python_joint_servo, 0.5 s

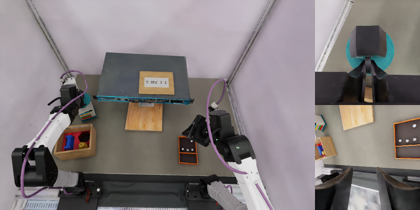R joints 19 49 68 -64 -8 42, 185 -195 279, 61 36 -71, -15 -83 -54, 46. L joints 2 81 59 -12 -16 -10, 406 369 192, 78 31 -54, 37 -93 -1, 9. Camera -140 -46 964, 57 -1 -82, 2 -100 3
right.servo_j([0.328, 0.851, 1.190, -1.123, -0.133, 0.728])
right.gripper.move(0.046)
left.servo_j([0.041, 1.409, 1.029, -0.201, -0.283, -0.169])
left.gripper.move(0.009)

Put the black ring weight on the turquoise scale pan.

left.servo_j([0.041, 1.430, 0.964, -0.094, -0.277, -0.168])
left.gripper.move(0.000)
